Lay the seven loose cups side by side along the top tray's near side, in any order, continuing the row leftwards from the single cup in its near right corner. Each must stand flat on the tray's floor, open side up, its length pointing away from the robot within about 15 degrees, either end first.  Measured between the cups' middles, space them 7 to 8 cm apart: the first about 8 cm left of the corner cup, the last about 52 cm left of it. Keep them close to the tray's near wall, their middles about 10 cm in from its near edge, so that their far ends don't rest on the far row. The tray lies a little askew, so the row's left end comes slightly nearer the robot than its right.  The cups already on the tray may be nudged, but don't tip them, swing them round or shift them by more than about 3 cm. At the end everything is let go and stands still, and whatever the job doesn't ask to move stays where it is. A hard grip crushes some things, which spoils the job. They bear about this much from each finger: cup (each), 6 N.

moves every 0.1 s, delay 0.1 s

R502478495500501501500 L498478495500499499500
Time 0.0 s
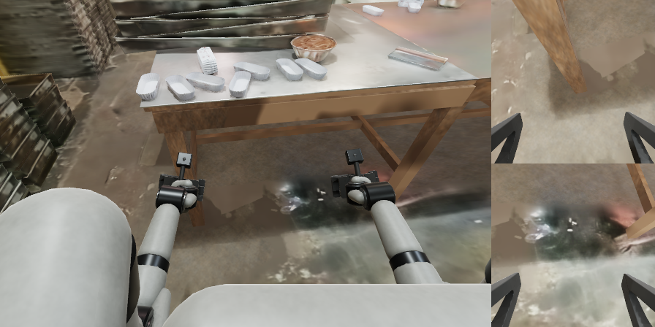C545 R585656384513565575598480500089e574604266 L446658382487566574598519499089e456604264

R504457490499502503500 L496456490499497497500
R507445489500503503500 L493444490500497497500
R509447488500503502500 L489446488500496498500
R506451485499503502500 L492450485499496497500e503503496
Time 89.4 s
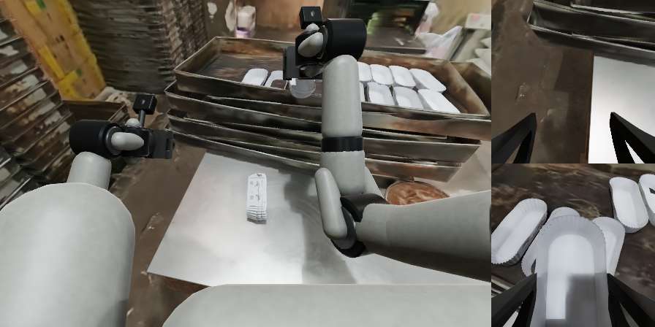C545 R537569408493555583600501508058e547581303 L447607377507567574600500491064e442596267

R523495517495510500500
R530496520494512500500
R526494518494511499500
R525494516494510499500
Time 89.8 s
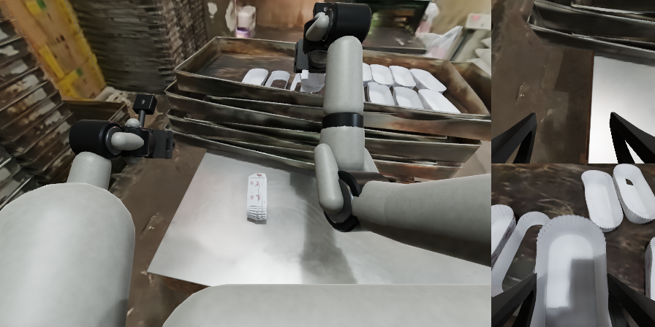C545 R547570415503562579600502494058e544573308 L447607377507567574600500491064e442596267

R524494514495509499500e489466512
R514493508498506499500e490477507
R504493507498503501500
R507496506497504501500
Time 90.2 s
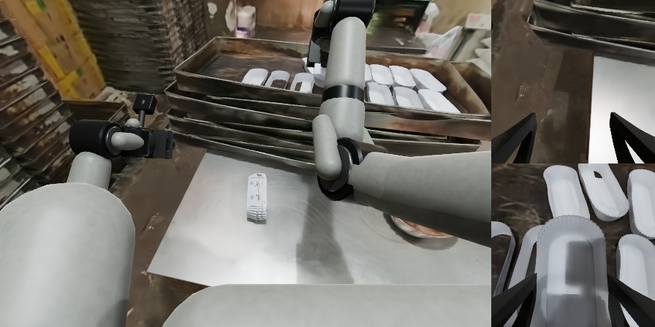C545 R556571419512568573598501483058e542562312 L447607377507567574600500491064e442596267

R513495505498505500500
R511494505499504499500
R509495504499503498500
R508495503499503499500
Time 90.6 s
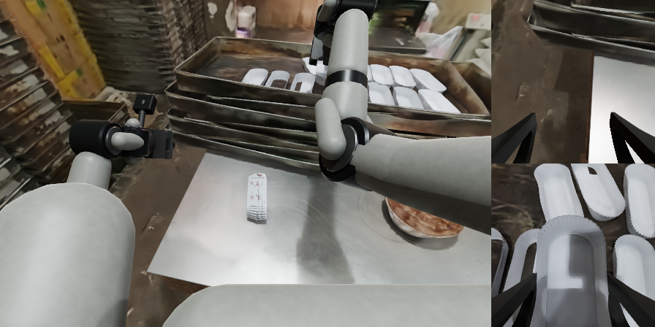C545 R560572422514570570598502478058e542556313 L447607377507567574600500491064e442596267

R508495502499503499500e497484502
R509495502499503499500e497483502
R504495503499502500500
R498494504
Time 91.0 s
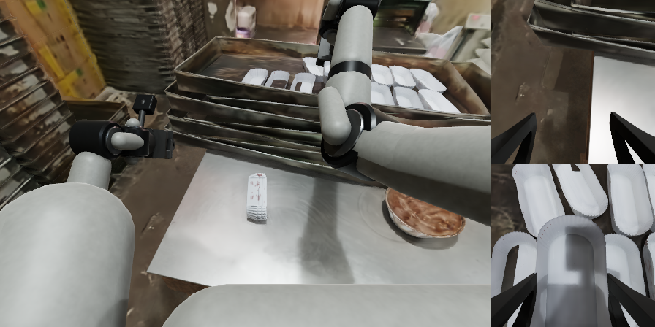C545 R565573422518573566596501474058e542551314 L447607377507567574600500491064e442596267

R500492503
R501494501
R500496500
R500496500
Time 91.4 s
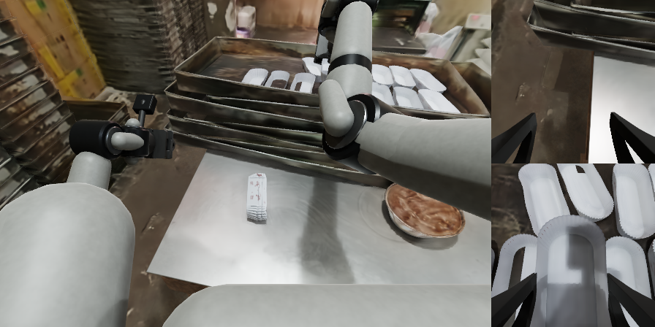C545 R564572423517573567597501474058e542549315 L447607377507567574600500491064e442596267

R501496500
R501496500
R500496500
R500497500
hold
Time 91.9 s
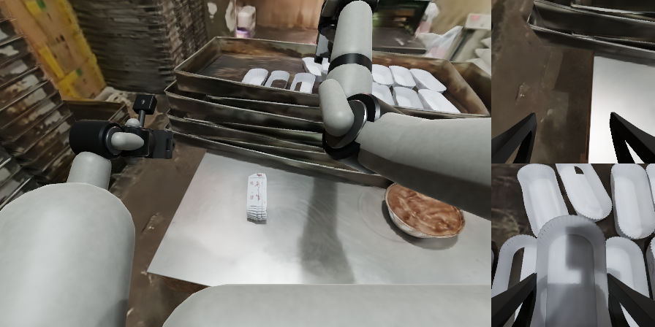C545 R564572423518572567597501474058e542549315 L447607377507567574600500491064e442596267

hold
R500511500500501499500
R500524499499502499500
R499522499
R497523498
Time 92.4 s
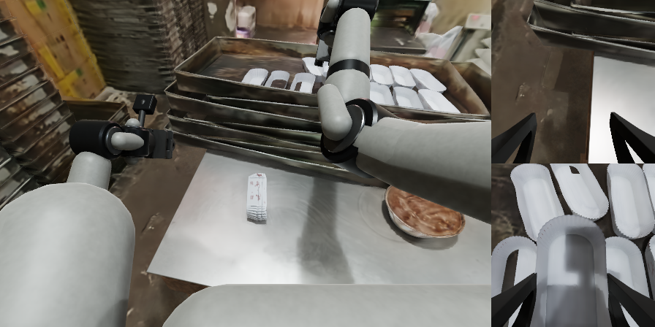C545 R565575423520572567596500472058e541551314 L447607377507567574600500491064e442596267

R499518500
R500520500
R499515499
R498511499
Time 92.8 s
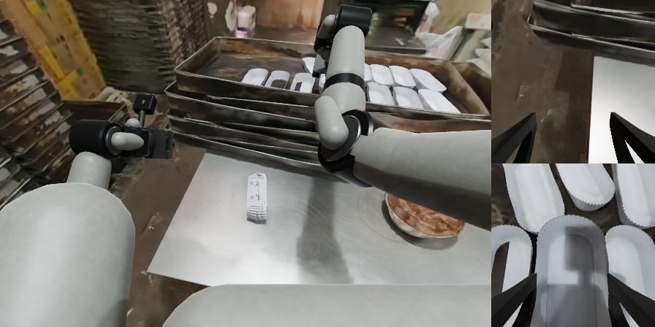C545 R565583423520573566596500471058e541554314 L447607377507567574600500491064e442596267

R497510500
R498508501
R499511500
R498510500
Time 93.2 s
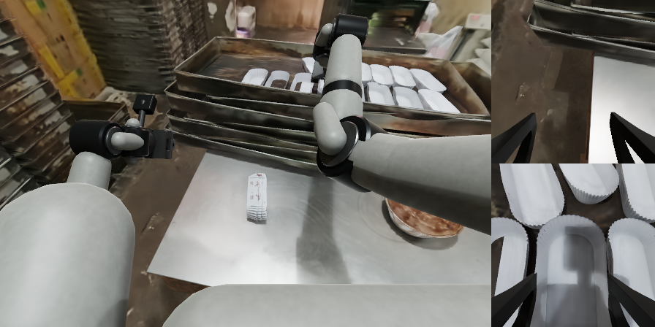C545 R565586423520572566596500471058e541556313 L447607377507567574600500491064e442596267

R498509500
R498509500
R498508500
R497506500
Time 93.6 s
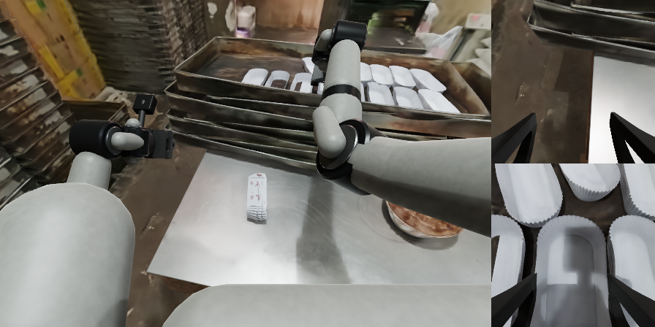C545 R565588423520572566596500471058e541557313 L447607377507567574600500491064e442596267

R497505499
R497505499
R498504499
R498504499
R498504499
R498503499
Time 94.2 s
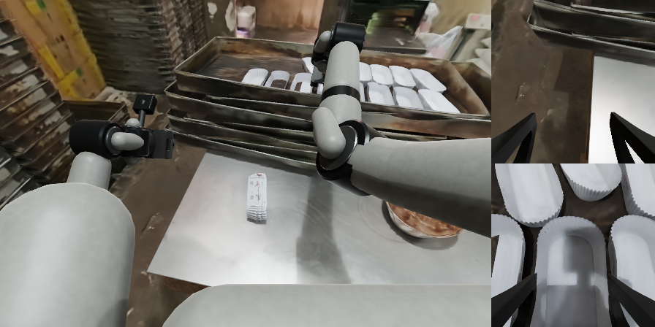C545 R565588423521572567596499471058e541557313 L447607377507567574600500491064e442596267

R498502499
R499502499
R499501500
hold
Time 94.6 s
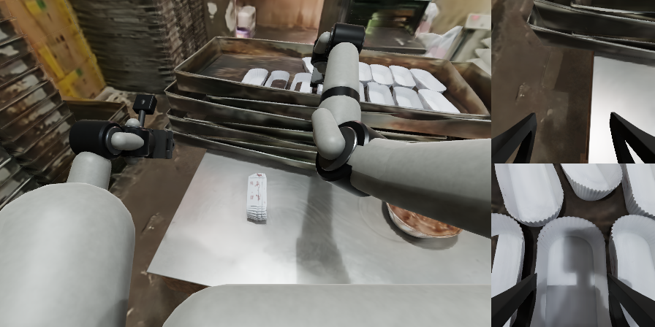C545 R565589423521572567596499471058e541558313 L447607377507567574600500491064e442596267

hold
hold
hold
R500499500500500500506
R500499500500500500506
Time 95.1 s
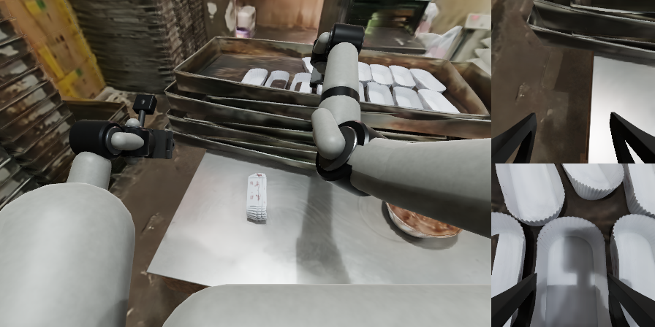C545 R565589423520572566596499472059e541558313 L447607377507567574600500491064e442596267

hold
R501498501
R501498501
R501498501
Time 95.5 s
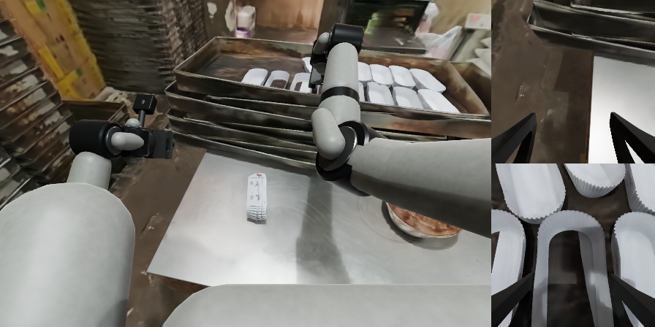C545 R564589423520572566596499472063e541557313 L447607377507567574600500491064e442596267

R501491501
R501484501
R501472501
R500463501
R500461491
R502462481
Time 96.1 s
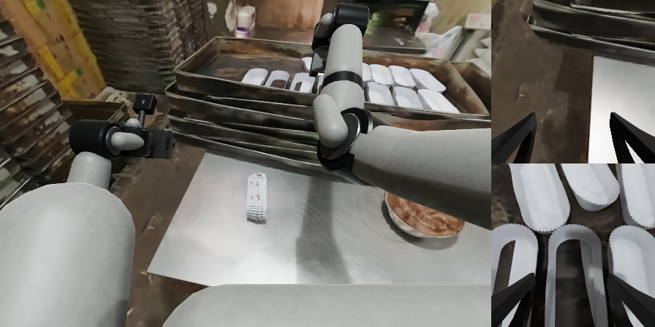C545 R563579422519572566596500472063e540554313 L447607377507567574600500491064e442596267

R502471473
R499480469
R501492480
R503500493
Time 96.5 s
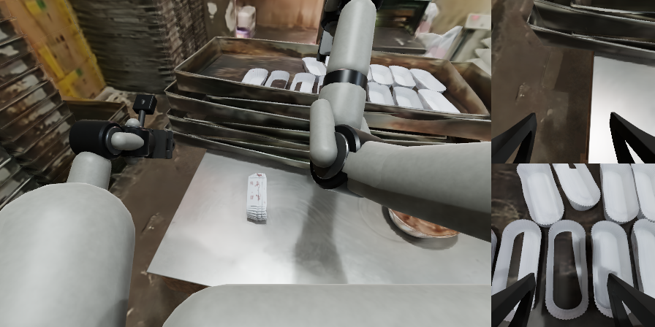C545 R563566413519572567596500472063e539559312 L447607377507567574600500491064e442596267

R503504499
R503501500
R503500500
R503500500
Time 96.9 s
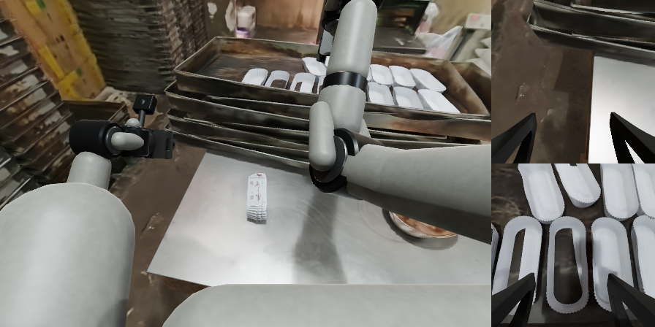C545 R563566412519572566596500472063e539560312 L447607377507567574600500491064e442596267

R503500500
hold
hold
hold
hold
